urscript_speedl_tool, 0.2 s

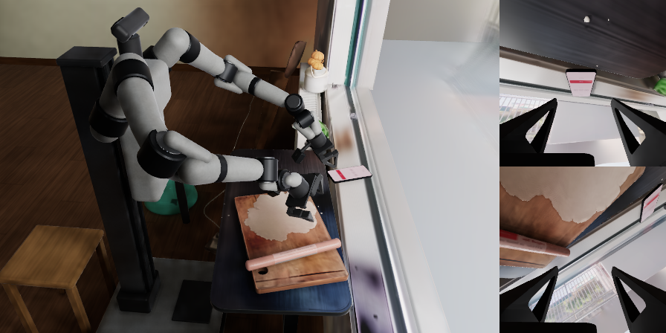R 190 766 919, 56 80 21, 37 -46 81, 89. L 290 825 1259, 49 86 15, -28 0 96, 89. Camera 914, 0 56 83, 100 0 0

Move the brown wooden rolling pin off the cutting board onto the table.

speedl(in_tool([0.030, -0.015, 0.060, -0.07, 0.30, -0.97]), a=5) # right
rq_move(3) # right
speedl(in_tool([0.000, 0.000, 0.000, 0.00, 0.00, 0.00]), a=5) # left
rq_move(0) # left
